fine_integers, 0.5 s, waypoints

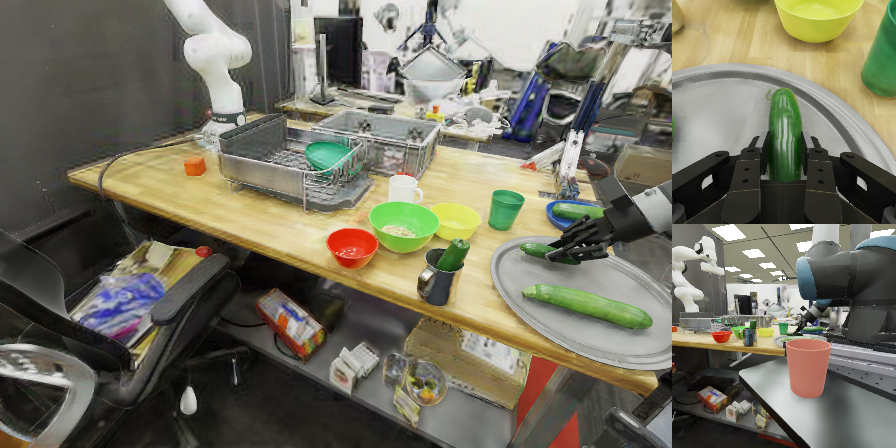R 453 -154 39, 52 42 -75, 63 -78 0, 27. Camera 181 519 454, 74 -39 -54, -46 -89 2
45275,-15438,3916,-25801,-9077,-9800,2684

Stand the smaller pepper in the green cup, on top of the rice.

45573,-15265,10463,-29255,-10222,-1784,2681
